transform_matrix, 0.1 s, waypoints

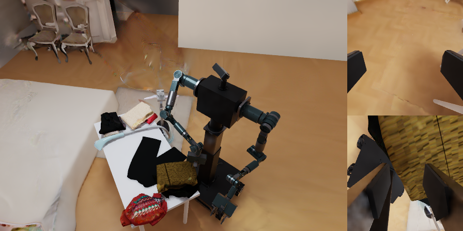R 353 26 162, 6 -9 -99, 53 -84 11, 34. L 603 415 185, 75 1 -66, 1 -100 0, 80. Base. Head -29 49. Camera 1290 617 1845, -53 -47 -71, -66 75 0
right matrix: 0.847 0.529 0.059 0.353 0.532 -0.842 -0.091 0.026 0.001 0.109 -0.994 0.162; gripper: 0.034
left matrix: 0.657 0.014 0.754 0.603 0.007 -1.000 0.012 0.415 0.754 -0.003 -0.657 0.185; gripper: 0.080
base: 0.000 0.000 0.000
head: -0.499 0.850

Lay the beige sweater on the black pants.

right matrix: 0.847 0.528 0.059 0.367 0.531 -0.842 -0.092 0.011 0.001 0.109 -0.994 0.192
left matrix: 0.657 0.015 0.754 0.602 0.008 -1.000 0.013 0.416 0.754 -0.003 -0.657 0.185
head: -0.492 0.849
